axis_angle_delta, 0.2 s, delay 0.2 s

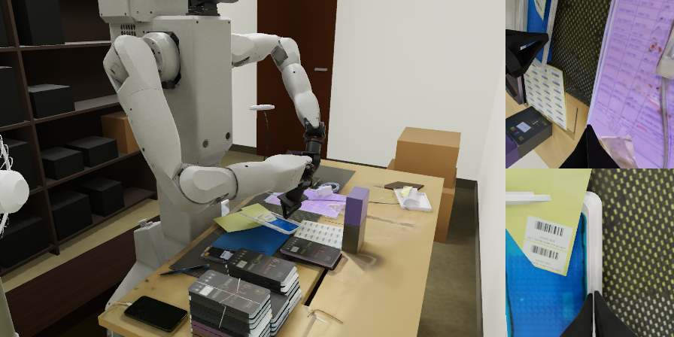R 328 149 25, -33 5 -94, 15 99 1, 2. L 324 332 113, 19 -59 -79, -25 74 -62, 0. Camera 958 -983 679, -53 77 -34, 82 57 0

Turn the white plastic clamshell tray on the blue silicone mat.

right position: -0.3 0.6 0.2; rotation: 0.01 -0.06 1.00 17.6; gripper: 0.0
left position: 0.0 0.0 0.0; rotation: 0.80 -0.52 0.30 0.1
